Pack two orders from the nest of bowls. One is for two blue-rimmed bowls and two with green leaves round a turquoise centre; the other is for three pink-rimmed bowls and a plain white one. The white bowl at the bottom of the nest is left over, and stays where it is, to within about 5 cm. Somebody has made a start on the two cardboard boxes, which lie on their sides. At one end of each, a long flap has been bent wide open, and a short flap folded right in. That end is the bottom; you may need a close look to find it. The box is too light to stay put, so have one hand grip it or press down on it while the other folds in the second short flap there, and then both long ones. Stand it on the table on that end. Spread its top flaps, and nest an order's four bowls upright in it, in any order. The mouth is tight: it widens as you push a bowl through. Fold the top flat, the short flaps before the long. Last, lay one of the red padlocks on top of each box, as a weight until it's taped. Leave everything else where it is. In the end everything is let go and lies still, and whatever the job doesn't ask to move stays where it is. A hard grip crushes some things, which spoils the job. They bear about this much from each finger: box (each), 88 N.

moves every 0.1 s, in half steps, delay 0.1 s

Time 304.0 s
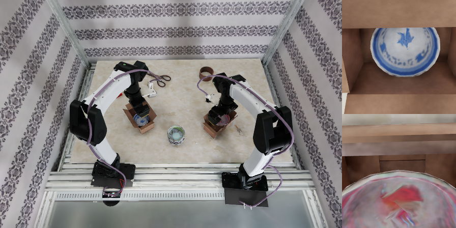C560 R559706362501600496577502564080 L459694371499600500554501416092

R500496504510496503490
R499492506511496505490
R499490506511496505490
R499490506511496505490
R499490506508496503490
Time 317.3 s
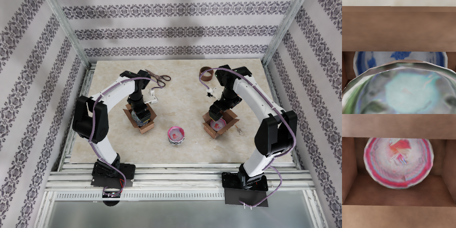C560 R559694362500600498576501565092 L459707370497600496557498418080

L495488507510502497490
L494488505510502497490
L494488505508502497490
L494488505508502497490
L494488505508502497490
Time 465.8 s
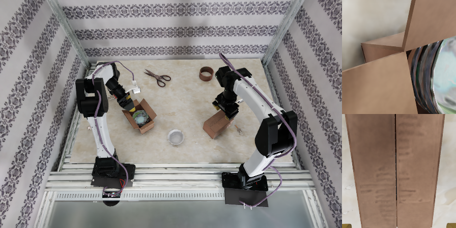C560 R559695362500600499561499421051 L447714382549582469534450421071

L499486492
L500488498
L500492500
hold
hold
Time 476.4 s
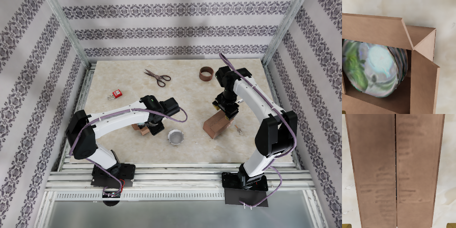C560 R559695362500600499561499421051 L473700353478590537554543427069

L501568512
L495548513500498504487
L485532510497498508487
L479522506495498511476
L477516507493498513483
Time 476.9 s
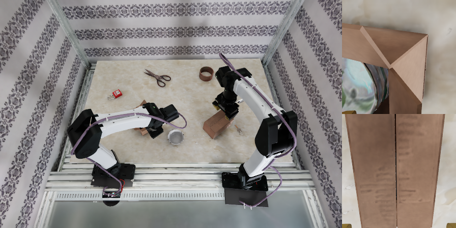C560 R559695362500600499561499421051 L472709353478590537554543428053

L480508504493500511473
L482502504493502511482
L484502502489502507477
L486500503484502502486
L488500501475502495493
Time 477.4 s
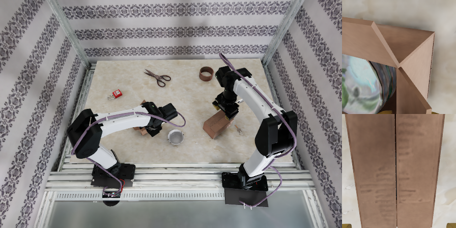C560 R559695362500600499561499421051 L471710354476590536555543428012

L494498497466504487500
L499492494464506482500
L505488489461508478500
L504486485457508474500
L504486485450508469500
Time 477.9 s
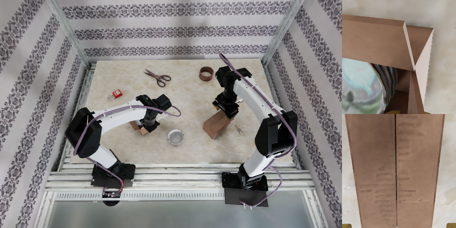C560 R559695362500600499561499421051 L469710356484596522560527424007

L504484485448508465500
L504486483446510466500
L506490481446512466500
L506496479444512466500
L504498483453512473500
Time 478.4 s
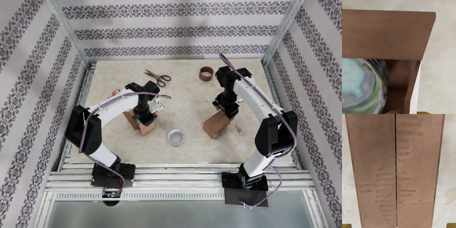C560 R559695362500600499561499421051 L468708357504600498563496422007

L503498488461512478500
L501500490470512483500
L497500494472510485500
L498500496477508488500
L497500494479506492500
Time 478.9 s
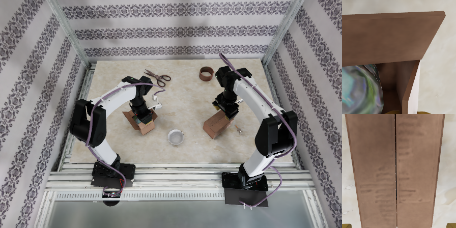C560 R559695362500600499561499421051 L468708358515597483559478422007

L497498494485504494500
L497498494485504496500
L499498494488502497500
L499500494488502497500
L499500494488502497500
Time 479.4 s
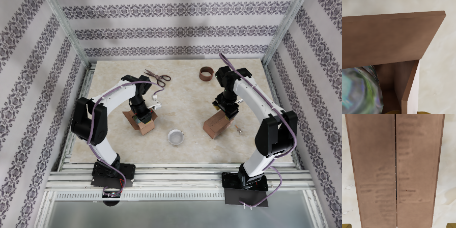C560 R559695362500600499561499421051 L467708358516597480557475422007

L499500494490502497500
L499500492492502497500
L499500492494502499500
L499500492
L501500494
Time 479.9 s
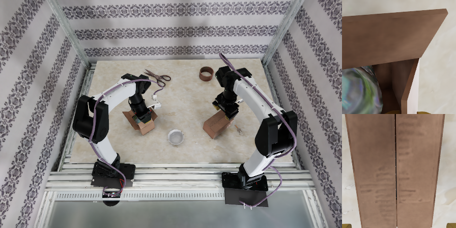C560 R559695362500600499561499421051 L467709358517596476556471423007

L502498496
L504498498
hold
hold
hold
L496496502500500500515
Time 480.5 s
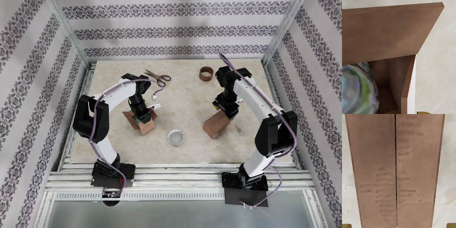C560 R559695362500600499561499421051 L467708358517595475556470423007

L490494505498498500515
L489486511500500500513
L488482515500500500505
L485494526502500500500
L481510532504500500500
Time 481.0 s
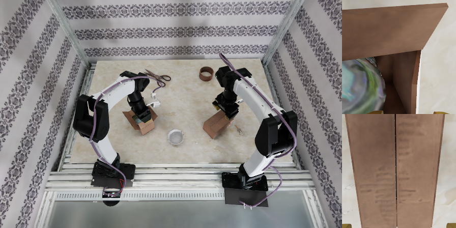C560 R559695362500600499561499421051 L466706360518595475556470423026

L477534533
L479546532
L487550528506504501500
L490550521506504501500
L491542511506504501500
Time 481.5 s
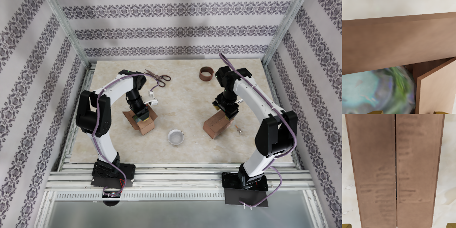C560 R559695362500600499561499421051 L463710364519595474557468424026

L491536507
L486528501503502506500
L479528496501502510500
L472488503512502521510
L463446510523502530510
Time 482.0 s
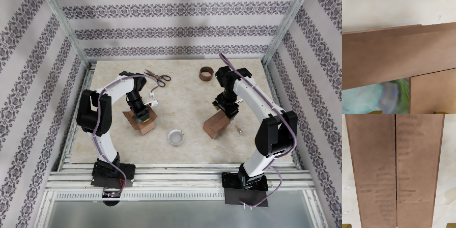C560 R559695362500600499561499421051 L463712364519595474556468424028

L462428516532502535505
L469412525540500532500
L478416524541498526500
L484426520537496522500
L485450512524450522524
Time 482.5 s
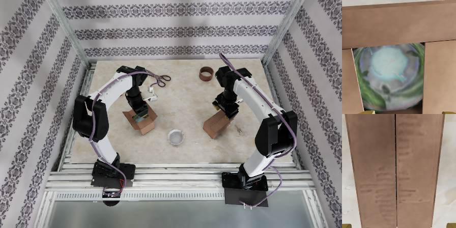C560 R559695362500600499561499421051 L460701368506599490557488419036

L485468508516404516524
L485480506511368513513
L485484506509350513500
L487484507509340511500
L489484507511336511500
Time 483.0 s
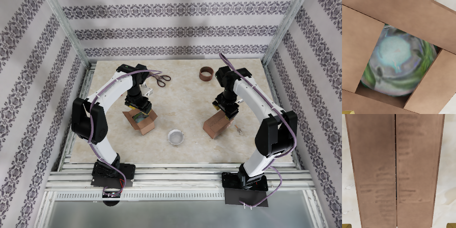C560 R559695362500600499561499421051 L460698368502600494593496463059

L489484509511334511500
L489484509511332511500
L489484509511376509500
L489484509513422509500
L489484509513458507500
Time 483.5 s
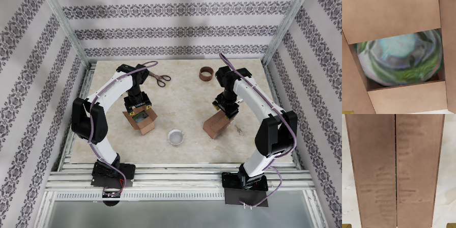C560 R559695362500600499561499421051 L460698368502600493588502547059

L489484509513478507500
L487484509513486507500
L487484509513490507500
L489484509513494505500
L493488507510498503500
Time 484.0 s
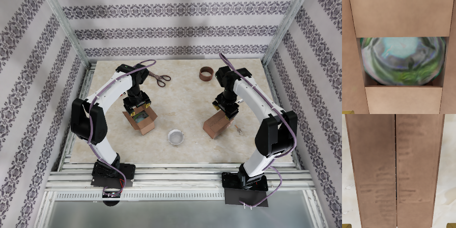C560 R559695362500600499561499421051 L459697368500600495581502559059

L497496506506500501500
L499502506
L500504504
L502504504
L502504504
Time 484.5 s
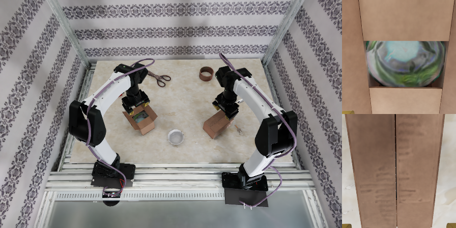C560 R559695362500600499561499421051 L458695368499600499580502560059

L502504504
L502504502
L502504500
L502504500
L500504498
L500504498
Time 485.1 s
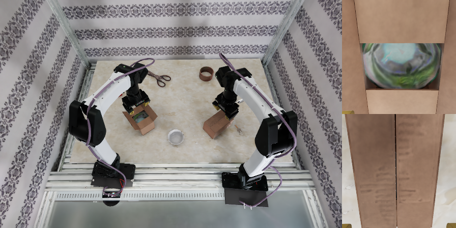C560 R559695362500600499561499421051 L458695369499600500580501560059

L500504498
L500504498
L500504496
L500504498
L502504498
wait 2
L516508514499498512505
L531512529501496524505
L553516545501494530508
L557514548503488530506
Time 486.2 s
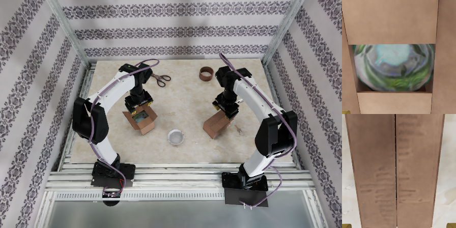C560 R559695362500600499561499421051 L463698371495600499582505558065

L531506531503486524500
L507506511500484520500
L492506499496486519500
L488520497490488519500
L488534497486490520500
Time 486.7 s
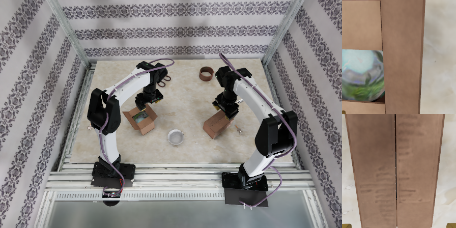C560 R559695362500600499561499421051 L470701377486599500579511560070

L487538493486494520500
L487530491488494517500
L489522491490496515500
L489520491490496515500
L489520491490496515500
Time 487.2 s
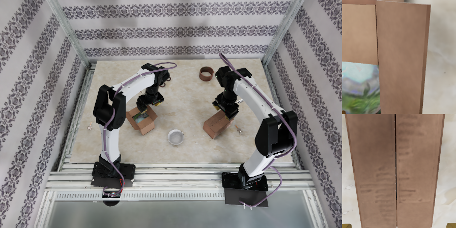C560 R559695362500600499561499421051 L470707377480598494578519560070

L489520491489496513500
L489518491491496513500
L489516491491496513500
L489512491493496513500
L489508493493496511500
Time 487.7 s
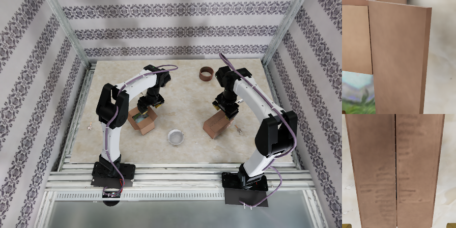C560 R559695362500600499561499421051 L470711376478597490577523559070

L489504493495496511500
L489502493495496511500
L489502493495496511500
L489502493495496511500
L491500493495496509500
L493496495497496506500
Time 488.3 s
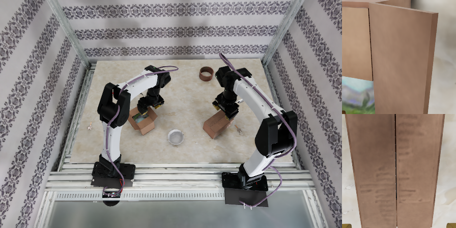C560 R559695362500600499561499421051 L469712376476596488576526560070

L498494496
L498496496
hold
hold
hold
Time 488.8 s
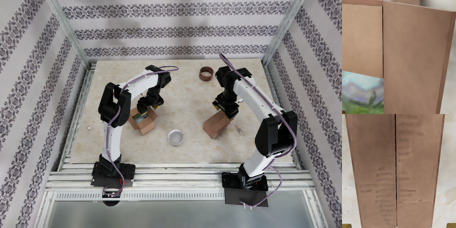C560 R559695362500600499561499421051 L468712375473596487574529561070

hold
L498502498498502502486
L496504496498500504486
L493504495497500506477
L494502497497500506484
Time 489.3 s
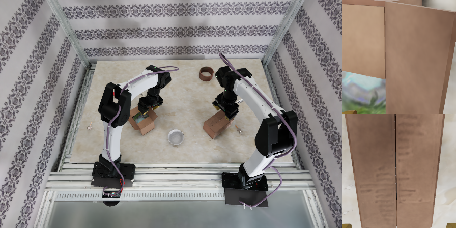C560 R559695362500600499561499421051 L468712375473595487574530560053

L496498496496500504475
L496494498500500502483
L496488498502500498483
L496484496504500496492
L495484494501500494489
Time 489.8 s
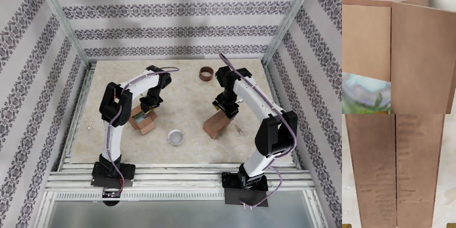C560 R559695362500600499561499421051 L467712375470594485573533560019

L497482492499500492493
L500482496499500486500
L504482500498502482500
L509482505503502474500
L511482511509502467500
